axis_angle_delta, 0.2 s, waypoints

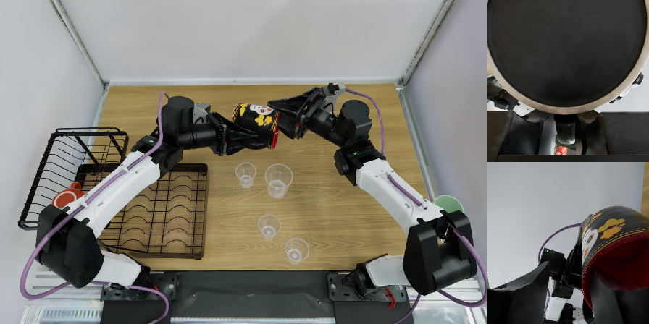R 343 -53 344, 59 81 3, -2 5 -100, 42. L 297 2 298, 38 -86 -33, 42 -16 89, 16. Camera -169 1 969, 51 2 -86, 1 -100 -2

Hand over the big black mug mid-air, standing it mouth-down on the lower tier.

right position: -0.1 -0.3 -0.8; rotation: -0.54 0.82 0.19 1.7; gripper: 4.4
left position: 0.0 0.4 0.8; rotation: -0.41 -0.91 -0.05 1.8; gripper: 0.0
